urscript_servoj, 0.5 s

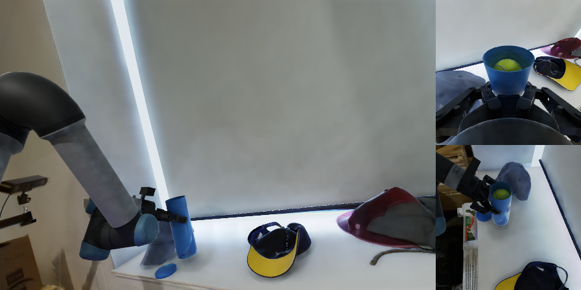R joints -161 -62 128 -208 -121 22, 553 192 153, 80 -28 -54, -33 -95 1, 68. Camera 13 -459 364, 81 59 2, 58 -78 -26
servoj([-2.8177, -1.0752, 2.2376, -3.6251, -2.1166, 0.3859])
rq_move(50)

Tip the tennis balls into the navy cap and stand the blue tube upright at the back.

servoj([-3.1781, -1.5600, 2.1991, -2.8080, -1.6881, 0.0806])
rq_move(171)
